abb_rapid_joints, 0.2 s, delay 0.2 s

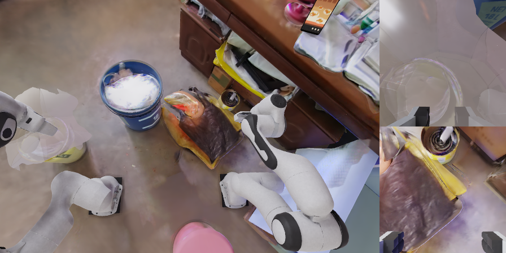R joints -1 -38 -1 -158 -1 121 44, 332 -411 286, 1 0 -100, -2 -100 0, 78. L joints -25 -60 40 -143 33 90 70, 276 572 385, -1 -1 -100, -46 -89 1, 24. Camera 33 42 1200, 28 -13 -95, -3 -99 12
T_ROB_R: MoveAbsJ [-1.0,-38.1,-1.0,-158.5,-0.5,120.9,44.3], vmax, fine, tool0;
T_ROB_R: g_MoveTo 78.0;
T_ROB_L: MoveAbsJ [-25.2,-60.0,40.1,-143.4,33.5,90.0,69.5], vmax, fine, tool0;
T_ROB_L: g_MoveTo 24.0;

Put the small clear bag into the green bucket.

T_ROB_L: MoveAbsJ [-19.6,-60.4,45.9,-146.1,38.8,94.2,67.9], vmax, fine, tool0;
T_ROB_L: g_MoveTo 18.7;
